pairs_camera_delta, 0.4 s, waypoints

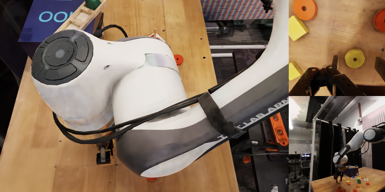R -86 111 523, 2 44 90, 12 89 -44, 59. Camera 552, 0 -45 -89

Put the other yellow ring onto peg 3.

position x=-6 y=+12 z=+20 rotation rx=-0.2 ry=-0.7 rz=+0.3 grip=+1
